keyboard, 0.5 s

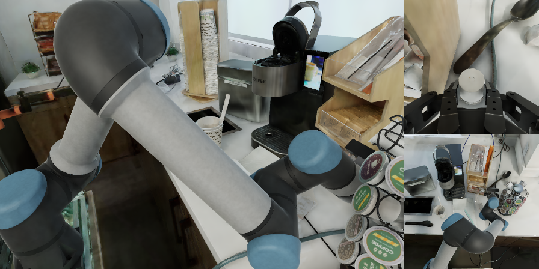R 359 456 438, 67 71 23, 33 0 -95, 32. Camera 488, -4 48 87, 100 8 0

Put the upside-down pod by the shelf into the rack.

> a18 r19 s1 e3 x32
